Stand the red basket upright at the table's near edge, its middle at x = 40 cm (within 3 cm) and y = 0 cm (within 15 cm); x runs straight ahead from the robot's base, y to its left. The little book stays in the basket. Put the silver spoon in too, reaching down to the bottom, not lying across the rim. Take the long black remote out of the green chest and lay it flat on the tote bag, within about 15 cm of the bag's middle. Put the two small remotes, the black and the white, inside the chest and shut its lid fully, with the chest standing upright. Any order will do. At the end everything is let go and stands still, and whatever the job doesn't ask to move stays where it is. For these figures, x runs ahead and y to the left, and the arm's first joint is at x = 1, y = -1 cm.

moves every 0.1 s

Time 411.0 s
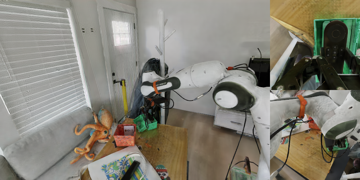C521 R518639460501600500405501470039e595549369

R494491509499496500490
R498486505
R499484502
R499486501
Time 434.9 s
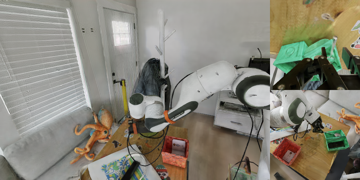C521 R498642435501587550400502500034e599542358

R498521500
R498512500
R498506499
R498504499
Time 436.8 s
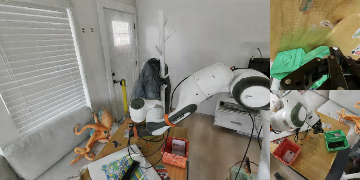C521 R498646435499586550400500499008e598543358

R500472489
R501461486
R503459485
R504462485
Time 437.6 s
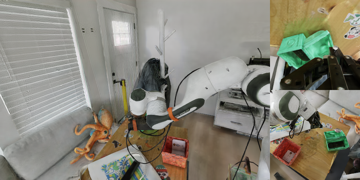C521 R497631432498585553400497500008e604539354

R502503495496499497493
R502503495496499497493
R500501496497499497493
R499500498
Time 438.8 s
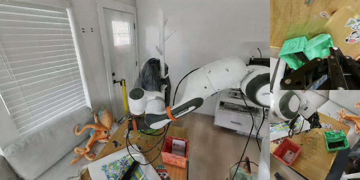C521 R498632430500587550400501499008e603539354

hold
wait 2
R510493493499495500493
R520487485498490499493
R538476472496482498493
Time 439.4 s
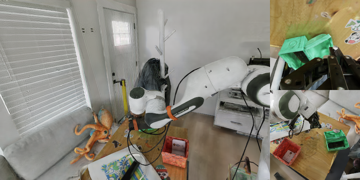C521 R499631429499588548400502494008e606539352

R555466460494476497493
R568460452494472497493
R575458448494470497493
R578461446494469498493
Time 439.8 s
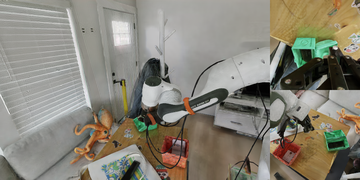C521 R513620418492591540406506467008e624533342

R579465447494469498493
R580473446493469497493
R580479444493469497493
R579489442492469497493
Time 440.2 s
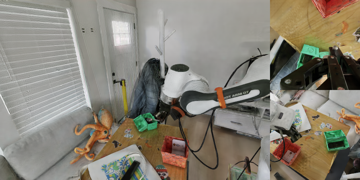C521 R533609405486594530421508440008e648534330

R578496441492469497493
R578502441491469498493
R576505441491469498493
R573508442491470499493
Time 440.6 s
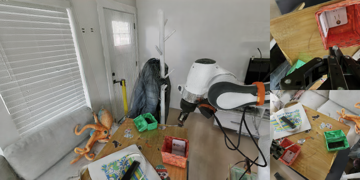C521 R555607390486598517443506418008e672543324

R570510443491470499493
R546520456492477498493
R523530470492484496493
R499541483493491493493
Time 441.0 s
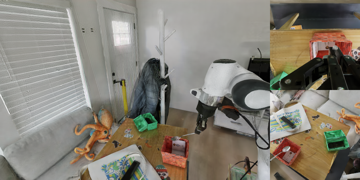C521 R569611378488599508462503407008e686553323

R485548492492496490493
R479547497493498490493
R477544501494499491493
R483535503496500494493
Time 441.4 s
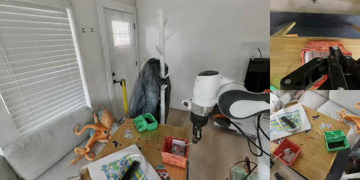C521 R566623376499600502466502406008e678546327

R488527503497501498493
R492515502
R495507501
R496503500
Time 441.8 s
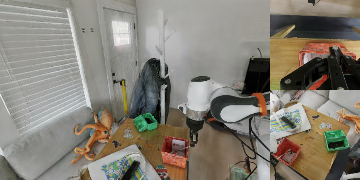C521 R564628377502600501466502406008e673543329

R496503499
R496503499499501503515
R496503499499501503515
R498503499499500502514
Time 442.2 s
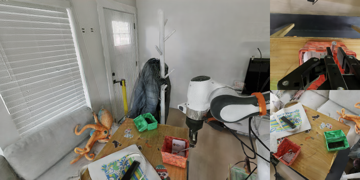C521 R563627377500600501465501406020e673543330

R499503498499500501505
R500503498
R501503499
R501502499
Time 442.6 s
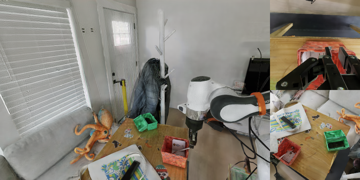C521 R563628377500600500466500406022e673543331

hold
hold
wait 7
R501491501
R501483501
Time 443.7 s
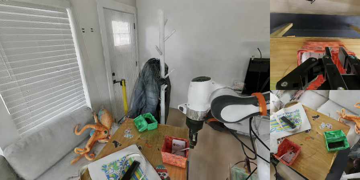C521 R563628376499600500465500406022e674543331

R493474509503502499500
R485468517506503497500
R469474535511506494500
R455484552516509490500
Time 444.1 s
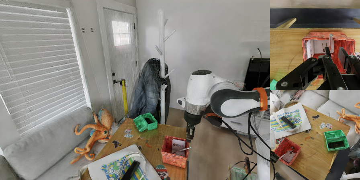C521 R558620381497600506461505408022e670542331

R444494565519511487512
R435502572520512486512
R430505575520512486510
R428506576520512487500
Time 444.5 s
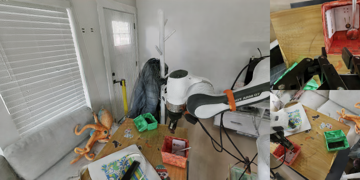C521 R543618398507596526452526416034e648534335

R428505576520513488500
R428503576520513488500
R429503576519513488500
R430503575519513488500
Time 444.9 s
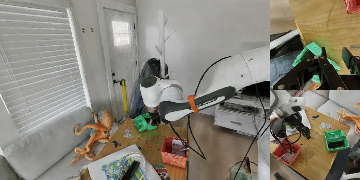C521 R524618418519588544445547430034e620534344

R430503575519514488500
R431504574520514488500
R434511570520514488500
R436519565520514489500
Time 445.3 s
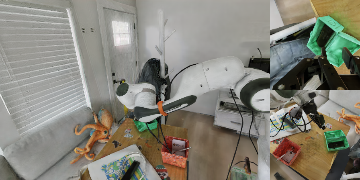C521 R506618437532576557442563448034e595544353

R443537557520514489500
R450552551521514489500
R458566544521514489500
R464573538520513489500
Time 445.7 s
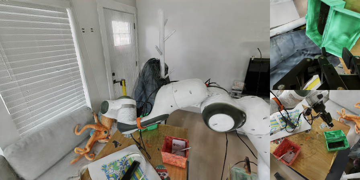C521 R494632449545561565442576469034e572565359

R476560528515510491500
R486545519510506494500
R495529513506503496500
R501519510503502498500
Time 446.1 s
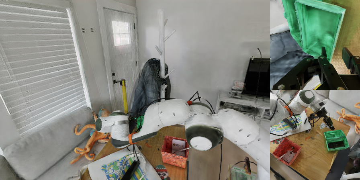C521 R489647454552552568444581480034e562583362

R503509507502502498500
R503506506
R502506505
R503506505
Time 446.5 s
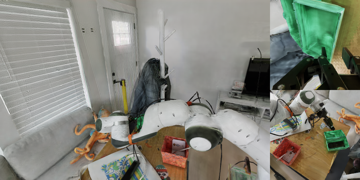C521 R489648455552552568444581481034e561584362

R503507505500501497500
R503506504
R501505503
R500502503
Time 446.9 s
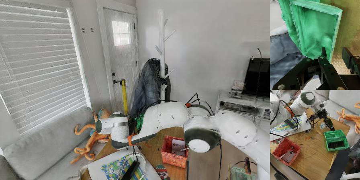C521 R490650455554550568445582483034e560586362

R500499502
R500498501
R500498501
R500498500
